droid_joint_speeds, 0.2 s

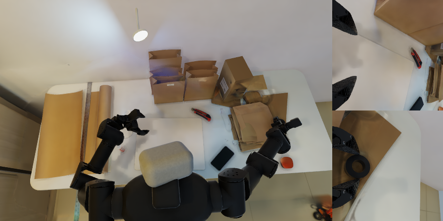R joints -30 -39 -27 -27 -42 22 -11, 416 -806 26, 41 -58 -70, -90 -39 -21, 59. L joints -16 34 -25 -108 -8 42 -64, 444 102 114, 17 -64 -74, -97 -26 0, 92. Camera 19 -11 1317, 39 -1 -92, -6 -100 -2

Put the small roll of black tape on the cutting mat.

[0.43, 0.07, -0.19, -0.79, -0.24, 0.36, -0.30, 0.81, 0.00, 0.00, 0.00, 0.00, 0.00, 0.00, 0.00, 0.00]
